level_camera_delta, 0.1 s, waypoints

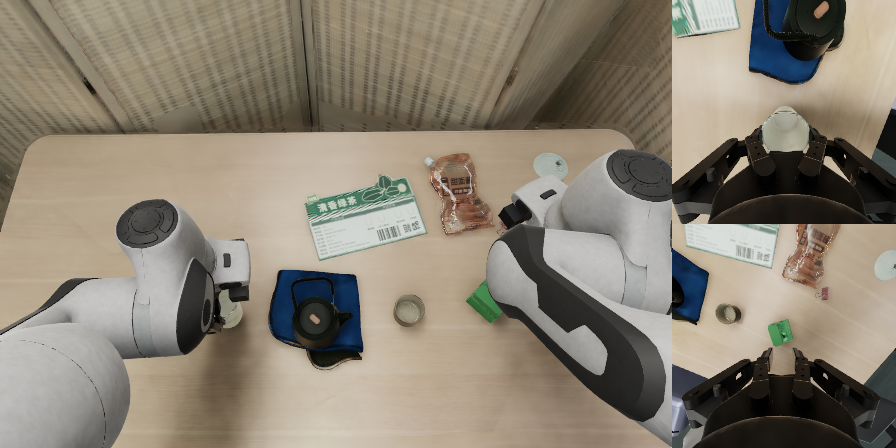R 298 728 234, 0 100 0, 89 0 46, 32. L -218 805 213, 0 100 -2, 13 -2 -99, 64. Camera 903, -1 91 41, 100 1 0

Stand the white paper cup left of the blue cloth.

R500500500499501500501 L501510499502501500499
